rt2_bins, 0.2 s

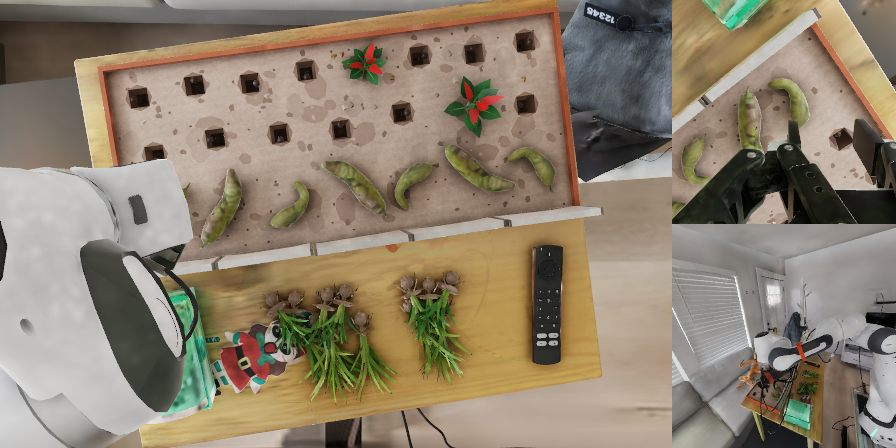R 569 279 138, 0 0 -100, 49 87 0, 42. Camera 602 102 777, -6 -5 -100, 0 -100 5

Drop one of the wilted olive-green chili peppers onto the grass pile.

0 127 123 112 128 128 153 132
